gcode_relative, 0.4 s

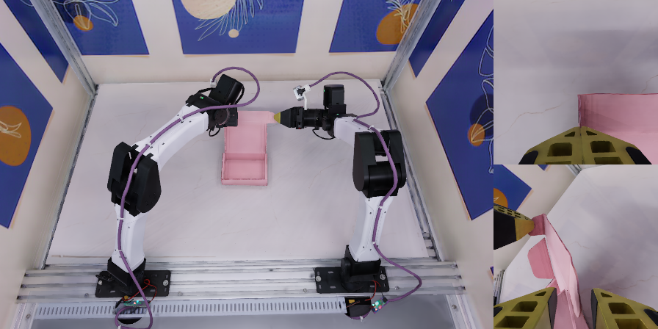R 480 -121 139, 27 93 -27, 62 -38 -69, 27. L 474 57 155, 61 -1 -80, -3 -100 -1, 0. Camera -179 -11 955, 51 -1 -86, -2 -100 0

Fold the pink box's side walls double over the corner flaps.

T1 G91 G1 X-0.8 Y0.4 Z1.0 A-0.1 B0.3 C-0.3 S3.0
T2 G91 G1 X0.0 Y0.0 Z0.0 A0.0 B0.0 C0.0 S0.0
